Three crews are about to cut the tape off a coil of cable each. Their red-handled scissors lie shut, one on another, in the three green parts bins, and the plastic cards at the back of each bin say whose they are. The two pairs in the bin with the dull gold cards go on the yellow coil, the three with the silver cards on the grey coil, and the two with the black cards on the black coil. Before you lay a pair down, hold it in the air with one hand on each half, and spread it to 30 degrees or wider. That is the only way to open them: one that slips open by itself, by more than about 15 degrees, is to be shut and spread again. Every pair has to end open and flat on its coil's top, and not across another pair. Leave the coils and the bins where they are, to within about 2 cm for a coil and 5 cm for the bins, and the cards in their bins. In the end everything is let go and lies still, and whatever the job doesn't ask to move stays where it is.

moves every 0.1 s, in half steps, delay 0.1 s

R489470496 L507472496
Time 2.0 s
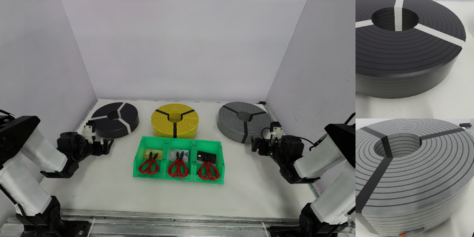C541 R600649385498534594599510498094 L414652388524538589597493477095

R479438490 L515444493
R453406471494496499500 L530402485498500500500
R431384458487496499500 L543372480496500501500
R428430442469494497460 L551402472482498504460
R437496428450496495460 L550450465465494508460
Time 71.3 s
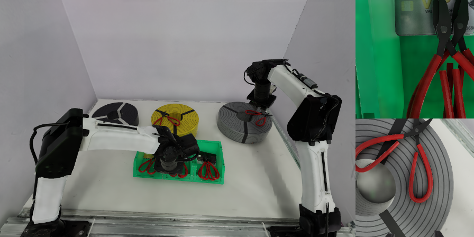C541 R600627409531593522568495426030 L494654347499595533599506484008

L502498500500500498493
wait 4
R474494485503492505500 L504478501503500493493
R449488470505486513500 L507456503505500487493
R445484471507486515500 L509454502505500487493
R423468476515480521500 L507436505508500482493
R413468476516476527500 L505430505508500482493
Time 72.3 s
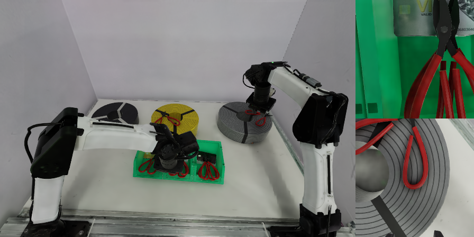C541 R597628404530593520569493428030 L495652346502594533599503484008

R404478465513474530500 L503428505510500481493
R415482476512476526500 L503440505509500484493
R411480476512476528500 L499434504511500483493
R409482475513474530500 L497430503510500481493
R401484466511472530500 L495418503512500479493
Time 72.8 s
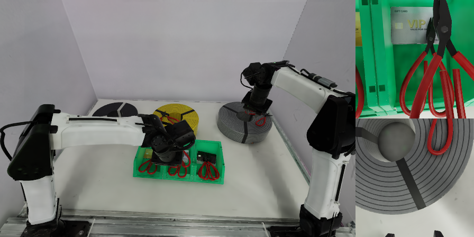C541 R584623397515594530577507437030 L496639347514592537598492484008

R412482474510476528500 L495428503510498481493
R409478475510474528500 L495444524510504492493
R406480471511474530500 L495460542509508502493
R400482462511472530500 L495464560510512508493
R411482468508474529500 L498468558510512508493
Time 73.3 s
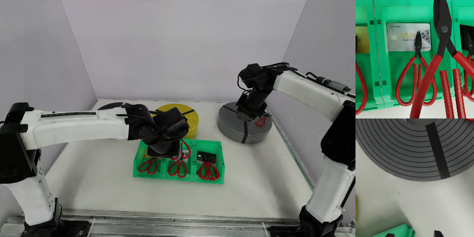C541 R573621390502594535582518447030 L496627347523589540597483482008

R410478471511476530500 L498490564508516517493
R408478471511476530500 L500514566506520527493
R397482461509474533500 L501524578505522532493
R407480469508476529500 L498524566504520528493
R407476469509476531500 L494520559504518528493
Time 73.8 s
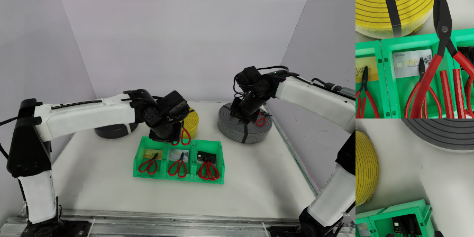C541 R557618381484591538587532461030 L496623361520588543596491474008

R407474469509476531500 L495514552504518526493
R399476459509474533500 L500510557506518525493
R408478465507478531500 L498516549505516521493
R408474465507478531500 L491518535504512520493
R409474469509478533500 L488516521503508514493
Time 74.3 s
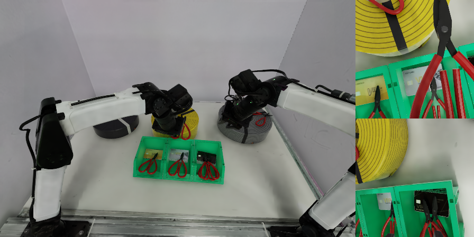C541 R544616373469586539586543474030 L497624370515589543594500466008

R404474464509476533500 L494508511502504510493
R408476465507476531500 L497506513504502507493
R418472473506480529500 L498506511504502507493
R430474478506482525500 L499508513504502507493
R438478481505484523500 L499508513503500505493
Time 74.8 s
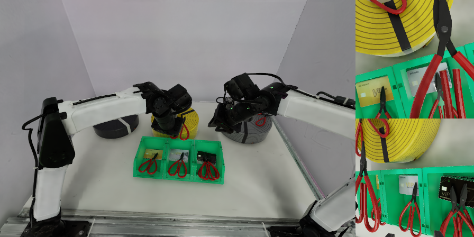C541 R533614367455581539583553485030 L496624370513590542593503464008

R445480481503486522500 L498506511
R450480484502488520500 L495504507
R454480487502488518500 L497498505
R456482487502488518500 L498496502
R458482485501488516500
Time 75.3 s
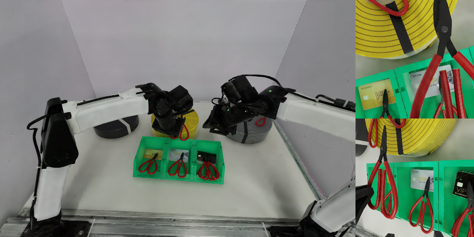C541 R528613364449577538581558490030 L496626372511590543593506463008

R458484485501488516500
R462482486501490516500
R467484491501490514500
R472484494501492512500
R474484493501492512500
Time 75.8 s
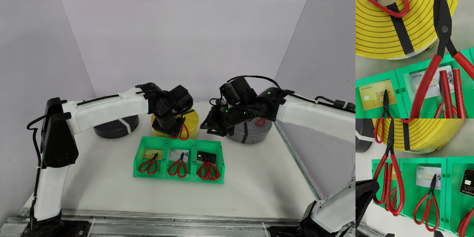C541 R525612363447576538580560492030 L496625372511589543593506464008

R474486493501492512500
R474486495501492512500
R476488495500492510500
R485492495500494508500
R491496498
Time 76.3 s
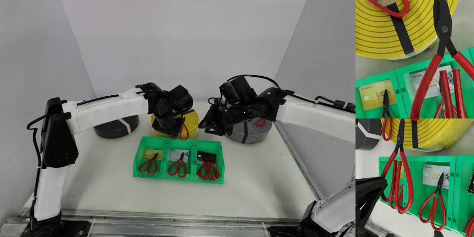C541 R523611362444574537578563494030 L496625372511589543593506464008

R496498499
hold
R502504502
R502504502
R502504502
R502504502
R502504502
R502504502
R502504502
hold
R487524515500504500500
R473546528499504504500
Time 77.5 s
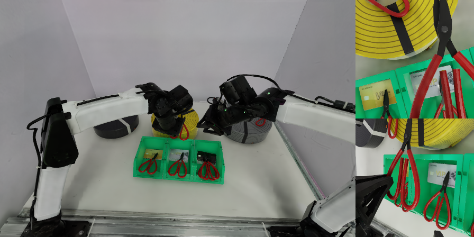C541 R522610362441572536576565495030 L496625372511589543593506464008

R471546529
R460550531498500509500
R453540531499498513500
R451532529499498516500
R456526524499498515500
